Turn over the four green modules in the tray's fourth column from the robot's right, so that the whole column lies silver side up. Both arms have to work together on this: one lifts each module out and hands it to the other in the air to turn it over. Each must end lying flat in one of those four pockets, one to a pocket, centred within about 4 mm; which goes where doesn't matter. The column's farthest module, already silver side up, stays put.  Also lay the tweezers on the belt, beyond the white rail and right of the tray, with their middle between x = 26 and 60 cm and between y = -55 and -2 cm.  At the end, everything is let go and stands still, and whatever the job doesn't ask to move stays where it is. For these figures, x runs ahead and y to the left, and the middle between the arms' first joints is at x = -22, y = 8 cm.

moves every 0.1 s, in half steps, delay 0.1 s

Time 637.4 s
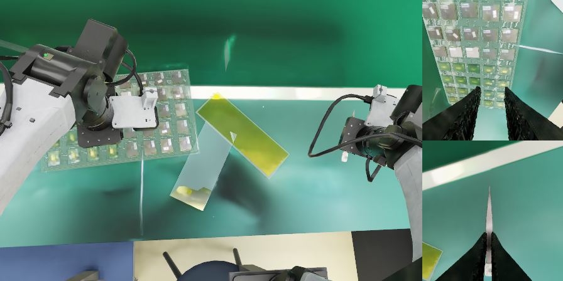C574 R595663298511593535597498474008 L470654293503600508517507402035

R471458580500488500492
R471460584502490500492
R469466584502492500492
R469468582502492500492
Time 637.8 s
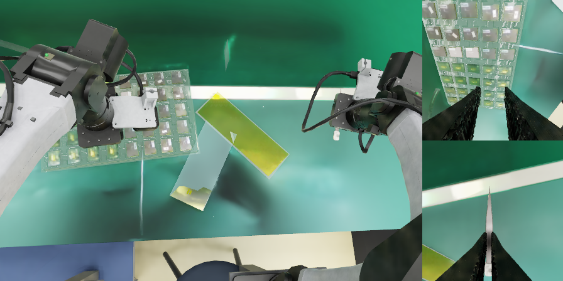C574 R590662312507594533599498484008 L470654293503600507517507402035

R469472582500492502492
R469474584500492502492
R469476582500492502492
R467482580500490502492
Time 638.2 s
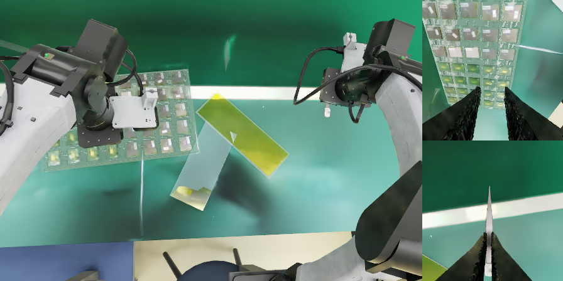C574 R585663324505595532599499490008 L470654293503600507517507402035

R465486578500490502492
R467488578500490502492
R465494576500488502492
R465500572498486502492
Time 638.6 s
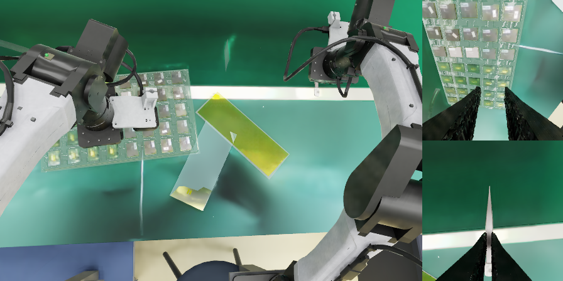C574 R581666337502595531600499496008 L470654293503600507517507402035

R466500566498486502492
R473494546498488502492
R478496531500492502492
R483496521502494502492
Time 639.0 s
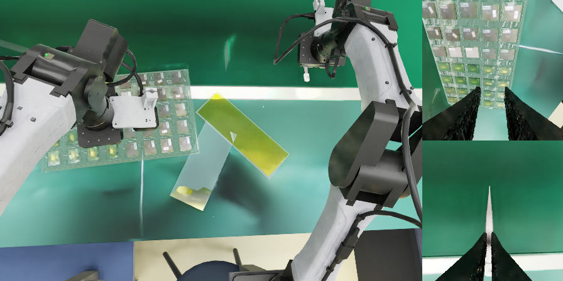C574 R577671347501596529600499501008 L470654293503600507517507402035

R482498523502494502492
R482498525504494502492
R482494527504496502492
R484488525506496502492
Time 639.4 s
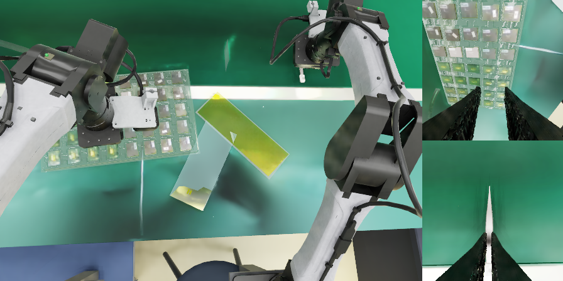C574 R576675348500596526600500502008 L470654293503600507517507402035

R486482527508496503492
R486482525508496503492
R486482529508496503492
R486480531510496501492
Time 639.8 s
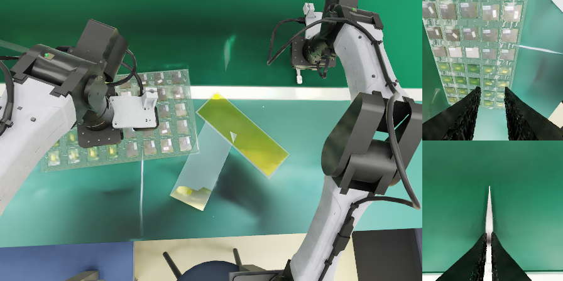C574 R576678349500597525600500502008 L470654293503600507517507402035

R486478527510496501492
R486478523508496501492
R486478523508496503492
R486478523508496503492
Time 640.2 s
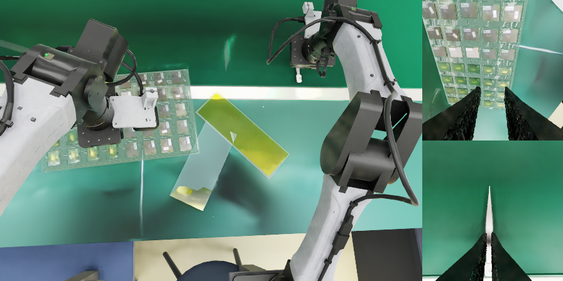C574 R576678350500597526600500502008 L470654293503600507517507402035

R487478521508496503492
R489478521508498503492
R491478517508498501492
R493480512506498500492
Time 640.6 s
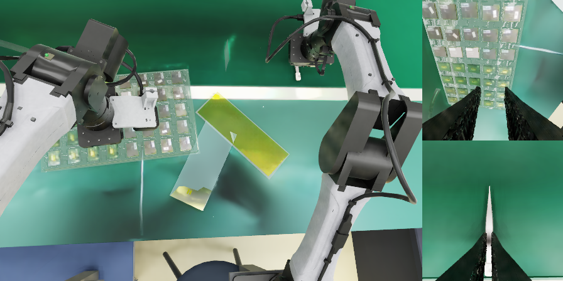C574 R575678351500596527600499503008 L470654293503600507517507402035

R498486506
R500488504
R500490504
R500492502
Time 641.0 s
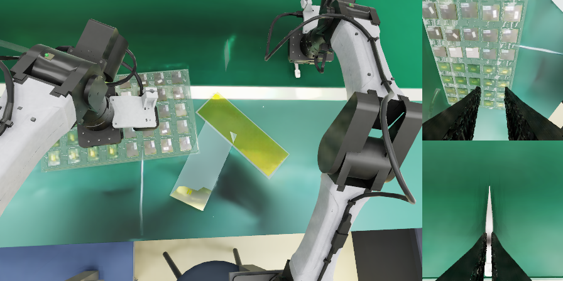C574 R574677352500596528600499504008 L470654293503600507517507402035

R500492502
R500492502
R500492502
R502492500
R502494500
R502494500
R502494500
R502494500
R502494500
R502494500
R502494500
R502506500
R502518500
R500518500
R500518500
R500516496
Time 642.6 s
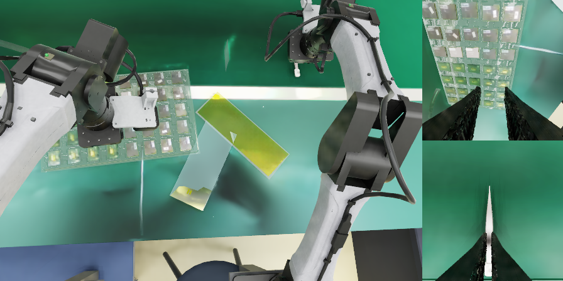C574 R574677353499596529600499504008 L470654293503600507517507402035

R500516496
R500516496
R500516496
R500512496498500502522
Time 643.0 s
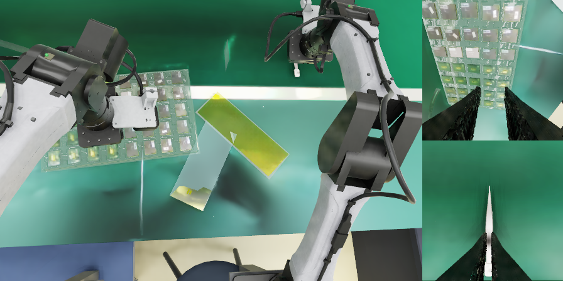C574 R574677353499596529600499504008 L470654293503600507517507402035

R500510496500500502522
R500508498500500500518
R500506498
hold
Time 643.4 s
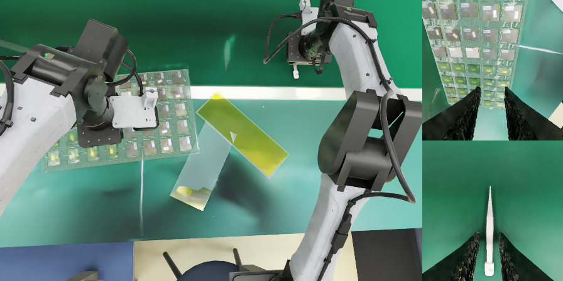C574 R574678353499596530600500504029 L470654293503600507517507402035

R502502498
R502488500502502500500
R502472504504500498500
R502452506508500499500
R501432510514500499500
R502408498508502499500
R501390488504500500500
R502404476498500500500
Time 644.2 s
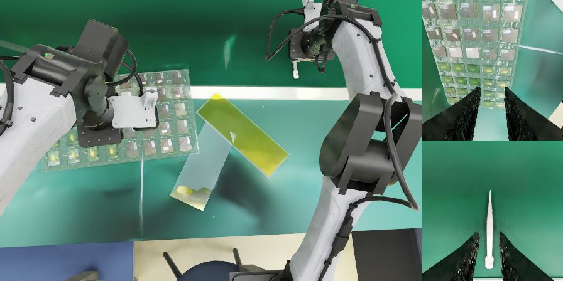C574 R574673353499595532600499504029 L470654293503600507517507402035

R500426468
R498446462494500500500
R498460464492500501500
R500472462492500501500
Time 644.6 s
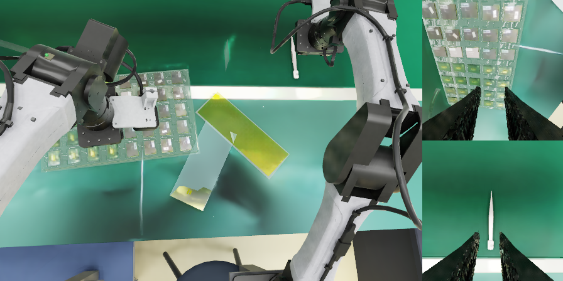C574 R574664352499594533600499505029 L470654293503600507517507402035

R500480462490500501500
R500478462492500501500
R502472466494502502500
R502472472
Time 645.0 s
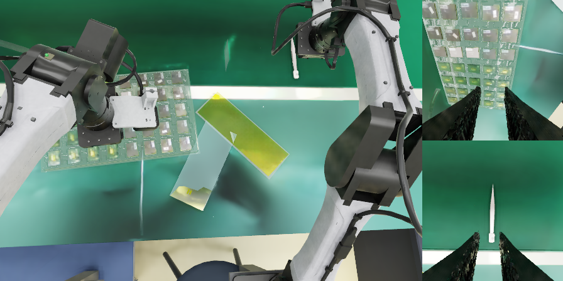C574 R573663349499595531600500505029 L470654293503600507517507402035

R503474478
R503480482
R503482482
R503482482
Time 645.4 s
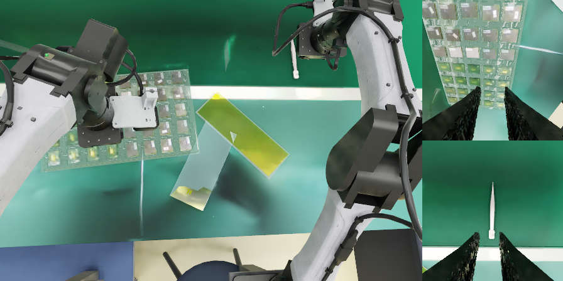C574 R573662348499595531600500505029 L470654293503600507517507402035

R501482482
R501482486
R501484492
R500492496
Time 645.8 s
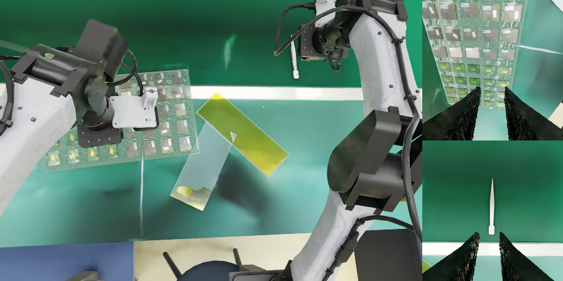C574 R574661346499596529600500504029 L470654293503600507517507402035

hold
hold
hold
hold
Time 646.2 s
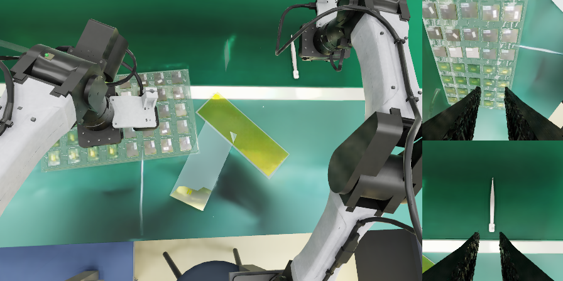C574 R574660345499596529600500504029 L470654293503600507517507402035

hold
hold
hold
hold
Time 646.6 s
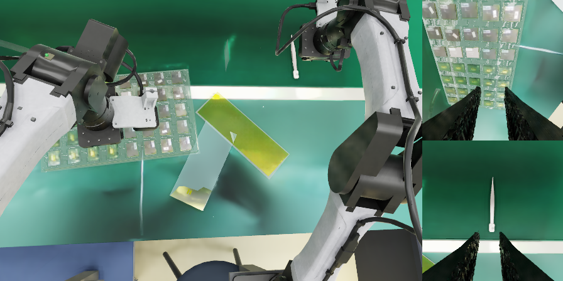C574 R574660345499596529600500504029 L470654293503600507517507402035

hold
hold
hold
hold
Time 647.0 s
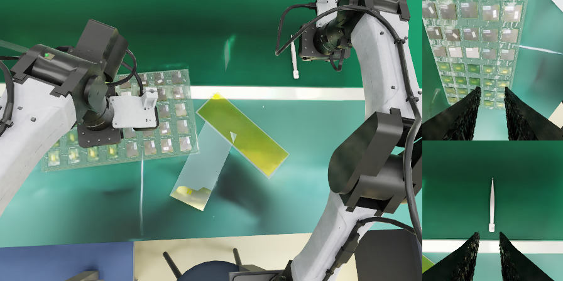C574 R574660345499596529600500504029 L470654293503600507517507402035

hold
hold
hold
hold
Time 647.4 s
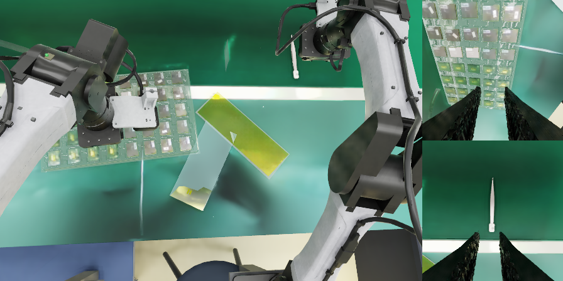C574 R574660345499596529600500504029 L470654293503600507517507402035

done
